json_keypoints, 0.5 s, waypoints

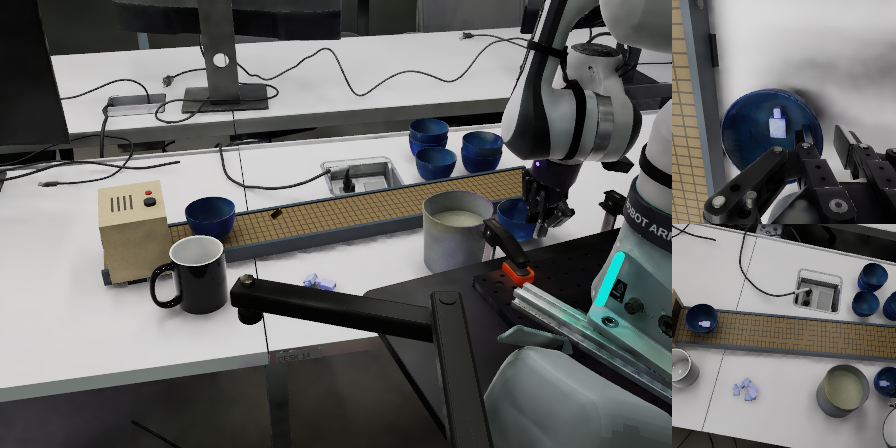R 383 -149 44, 16 -1 -99, -99 6 -16, 25. Camera -384 528 667, 79 -30 -54, -36 -93 0
{"arm": {"points": [364.3, -148.0, 162.7, 405.0, -150.3, 47.7, 361.1, -147.6, 40.7]}}

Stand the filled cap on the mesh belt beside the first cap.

{"arm": {"points": [367.7, -149.1, 169.2, 408.4, -151.7, 54.1, 363.9, -148.8, 47.2]}}
